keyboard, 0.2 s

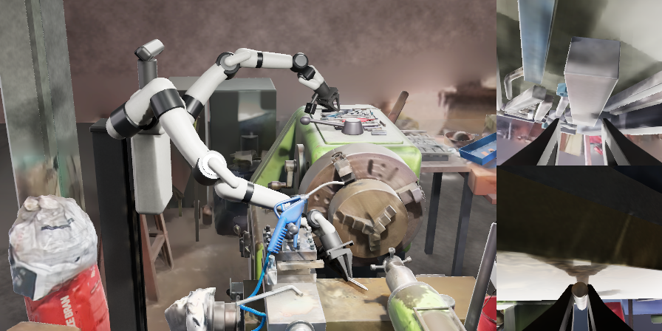R 288 870 1442, 40 76 -52, 83 -6 55, 10. L 349 571 2232, 57 78 25, -53 12 84, 30. Camera 610, 0 34 94, 100 0 0

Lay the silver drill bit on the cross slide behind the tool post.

R> f2 x10 L> d1 f4 z2
